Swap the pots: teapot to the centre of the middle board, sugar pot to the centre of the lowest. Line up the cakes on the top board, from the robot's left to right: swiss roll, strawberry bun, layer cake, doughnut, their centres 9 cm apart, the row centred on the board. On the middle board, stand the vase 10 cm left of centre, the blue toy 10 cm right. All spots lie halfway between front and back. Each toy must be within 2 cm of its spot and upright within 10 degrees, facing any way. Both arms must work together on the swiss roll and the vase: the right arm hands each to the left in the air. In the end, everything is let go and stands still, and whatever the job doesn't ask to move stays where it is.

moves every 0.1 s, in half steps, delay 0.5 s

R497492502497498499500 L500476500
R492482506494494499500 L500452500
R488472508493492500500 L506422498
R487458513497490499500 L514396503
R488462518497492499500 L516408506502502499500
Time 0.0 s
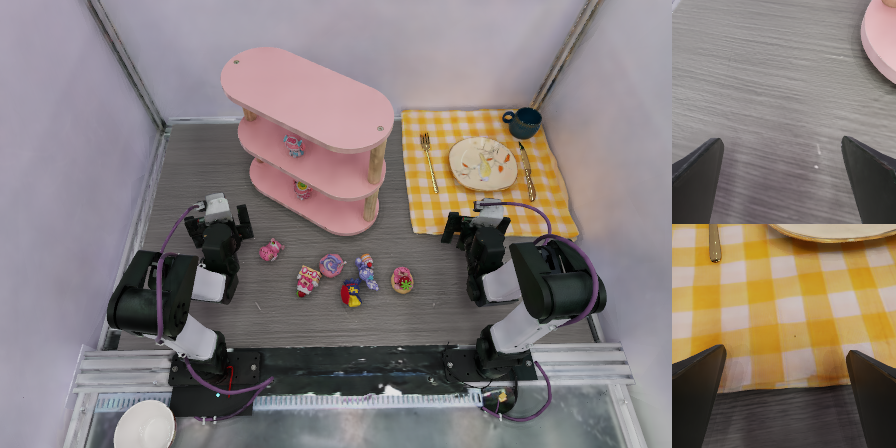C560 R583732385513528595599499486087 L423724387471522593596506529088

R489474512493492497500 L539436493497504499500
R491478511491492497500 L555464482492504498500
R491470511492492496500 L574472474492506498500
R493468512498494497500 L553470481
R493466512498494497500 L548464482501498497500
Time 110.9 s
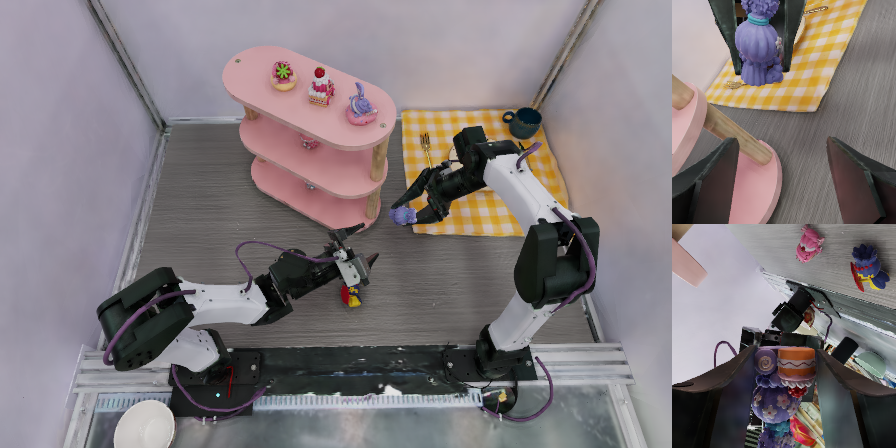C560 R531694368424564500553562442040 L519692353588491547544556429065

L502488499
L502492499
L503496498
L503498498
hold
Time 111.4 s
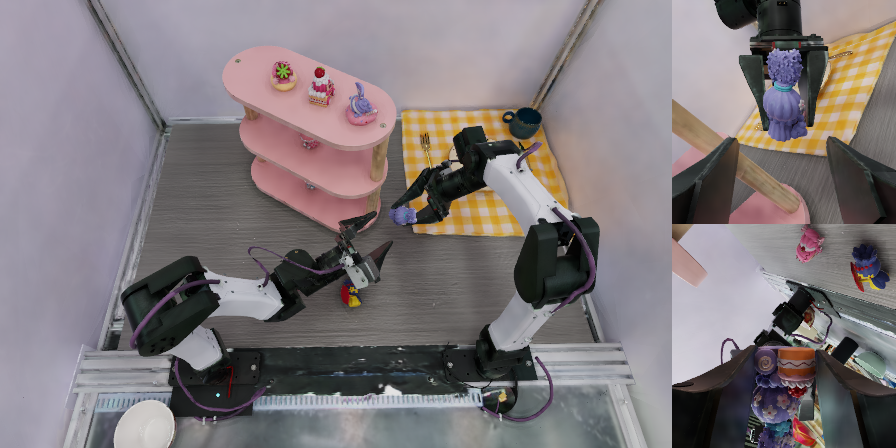C560 R531694368424564500553562442040 L522684353586478545548561437065

hold
hold
hold
L519504514501502497500
L536504524504504495500
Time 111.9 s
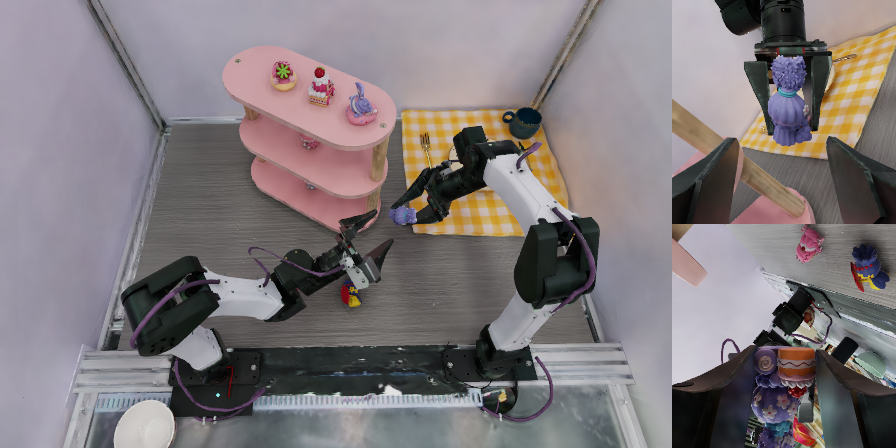C560 R531694368424564500553562442040 L522683353586477545549562438065

L546504532504506492500
L538504532503506493500
L526496524504504492500
L517490522503502493500
L512492521
L512498521
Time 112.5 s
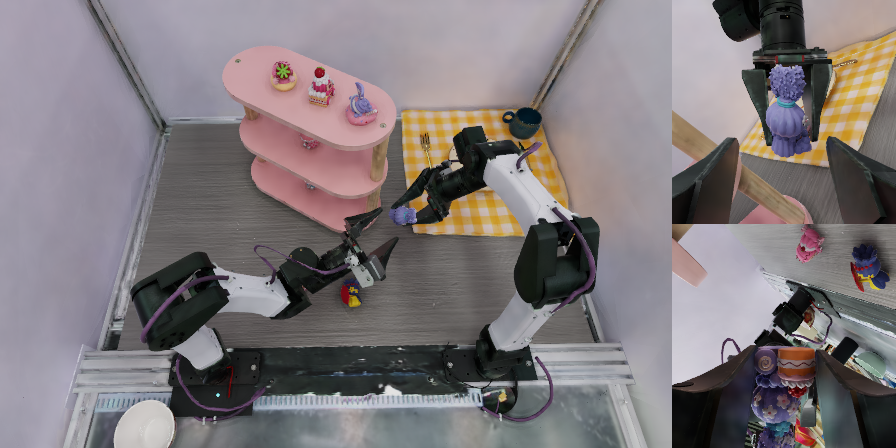C560 R531694368424564500553562442040 L527684355587476543548562438065

L510502522
L508506523
L508510523
L506512520
L502514518
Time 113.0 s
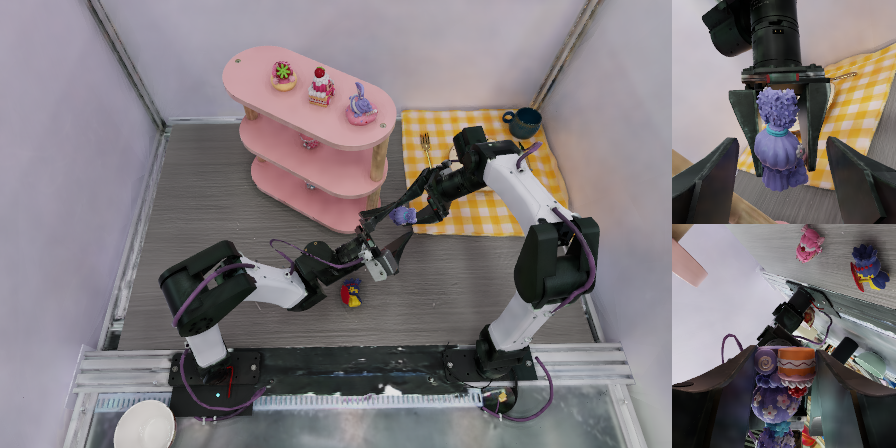C560 R531694368424564500553562442040 L533683358587472540549562439065

L499514513
L496514512
L496512512
L496512512
L498512511
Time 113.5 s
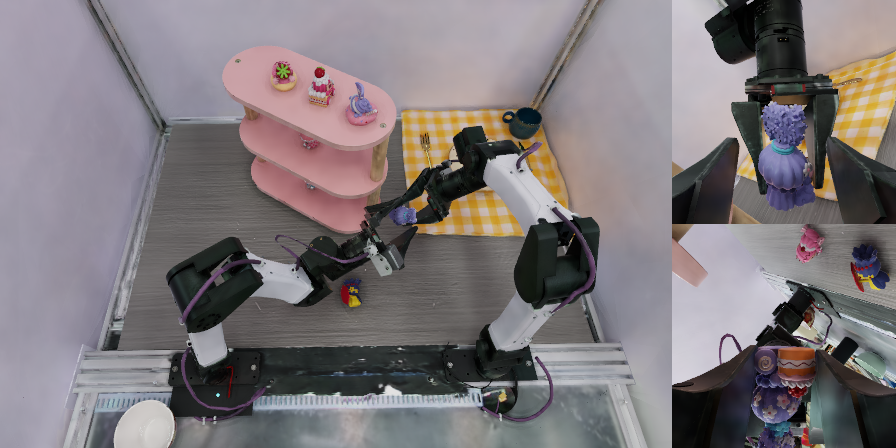C560 R531694368424564500553562442040 L535682360587470540549562439065

L497512507
L501510502
L502508499
L502506499
L500504500
hold
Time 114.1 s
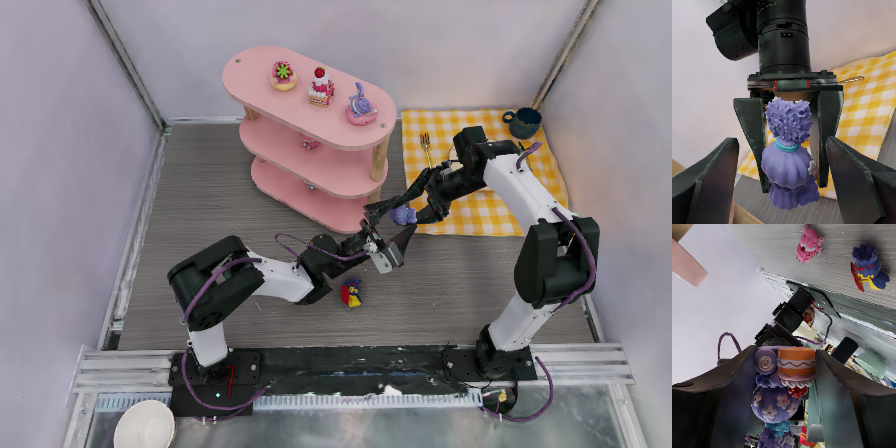C560 R531694368424564500553562442040 L535682362586471541550562439065

hold
hold
L500500500500500500460
L500500500500500500460
L500500500500500500460
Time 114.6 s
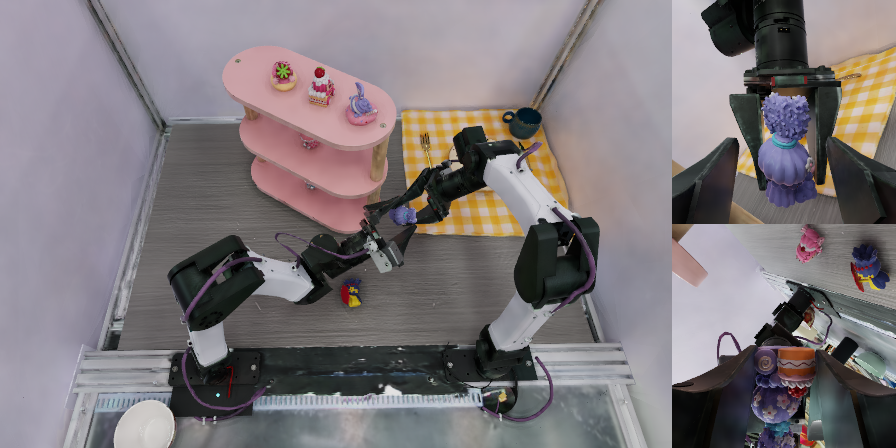C560 R531694368424564500553562442040 L535683362587472541549561438065

L500500500502500499466
L500500500500500500466
L500500500502500499466
hold
hold
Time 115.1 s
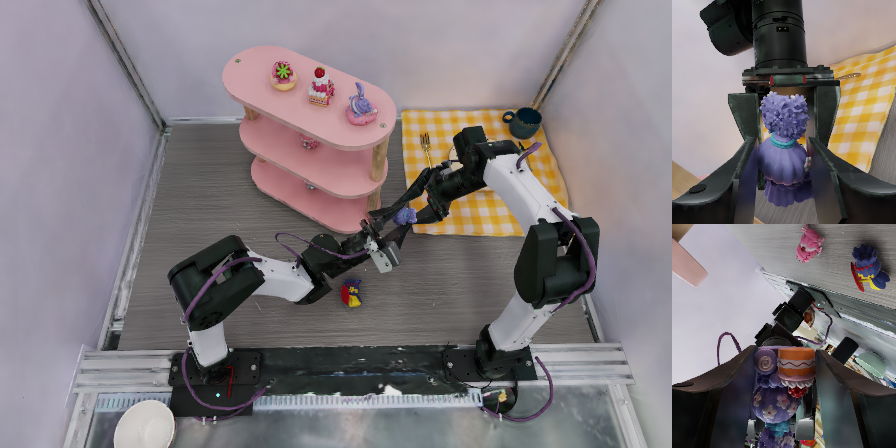C560 R531694368424564500553562442040 L535683362587472541549561438035

hold
hold
hold
R499498498498500501520
R499498498498500501520
R499498498498500501519
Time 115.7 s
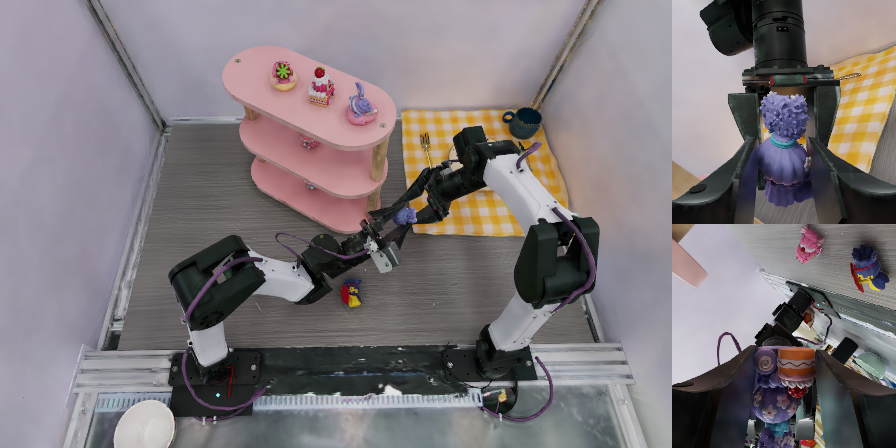C560 R531694368424565500553562442040 L535684362587472541549561438035

L497496499
L497492499
L497492499
L497492499
L497494499
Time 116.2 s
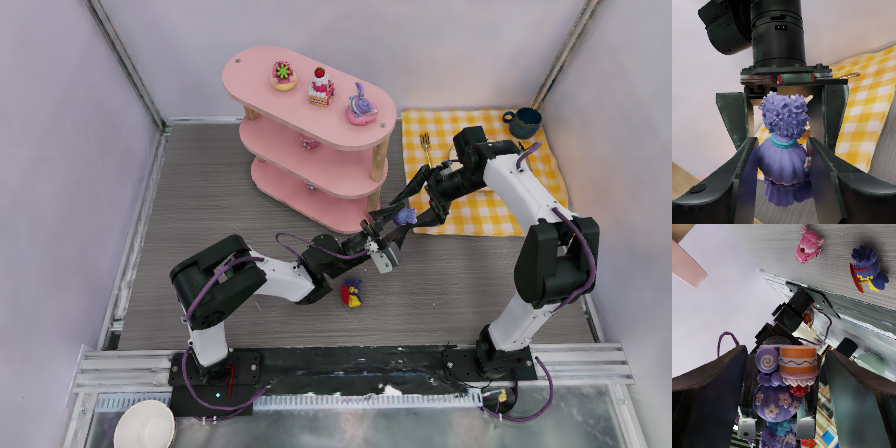C560 R531694368424565500553562442058 L535684362587473541548562438035

L497494499
L497494499
L497494499
L497494499
L497494499
L497494499
L497494499
L497494499
L497494499
L497494499
L499494498
L499496498
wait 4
R510494501500500500505 L472506490496500498490
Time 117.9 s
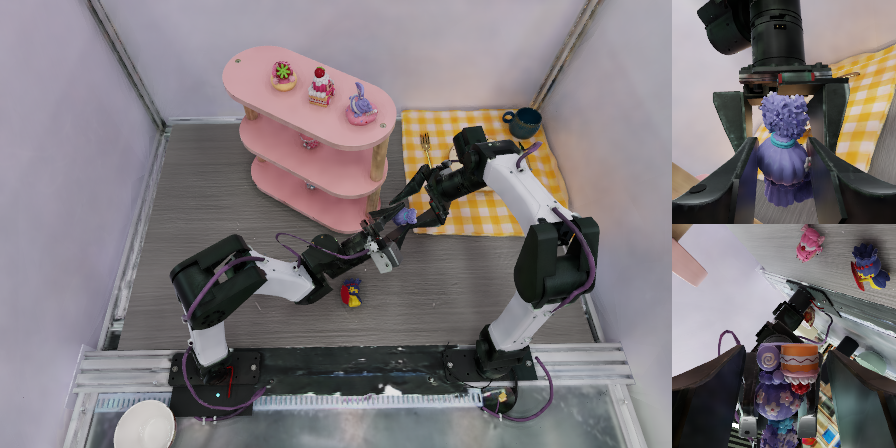C560 R531694368423564499553562442058 L535684362587472541549562438035

R519486499500500500505 L443510483493498497490
R526480499 L417514476492496496490
R532478493501500497500 L409494486489496491490
R530478484500500493500 L411480497487496485490
R529480475498498489500 L414472505485498481490
R523486477501498490500 L443484502488500486490
R503504469500500483500 L447492504485502488490
